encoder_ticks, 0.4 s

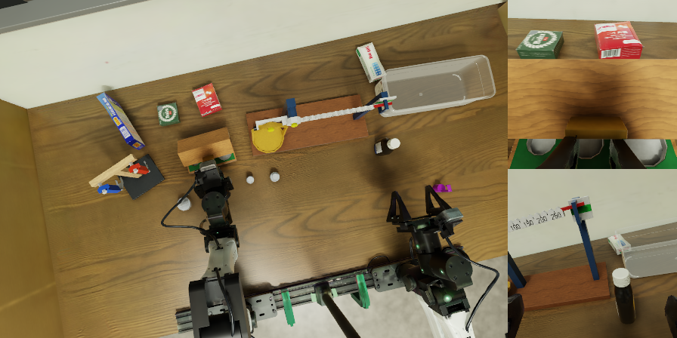R joints 5 1 2 -5 6 12, 244 -253 197, 100 -4 -8, -6 -97 -23, 95. L joints -3 109 34 51 -5 -3, 450 248 77, 92 5 -40, 6 -100 0, 17. Camera 330 135 935, 9 -1 -100, -22 -97 -1
2102,2054,2070,1987,2122,2187,95,2017,3283,2438,2629,1992,2014,17

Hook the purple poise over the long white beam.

2102,2054,2070,1987,2122,2187,95,2023,3282,2524,2559,1997,2018,17
